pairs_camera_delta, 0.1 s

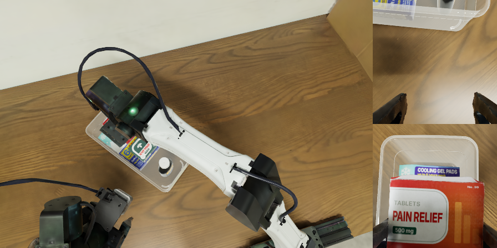R -178 -1 660, -38 7 92, 59 -74 30, 67. L -163 220 575, 25 -7 97, 87 46 -19, 54. Camera 776, 0 -37 -93

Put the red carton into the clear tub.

R: position x=-9 y=+0 z=-3 rotation rx=+0.5 ry=-0.2 rz=-0.2 grip=-40 | L: position x=+0 y=+0 z=+0 grip=+1
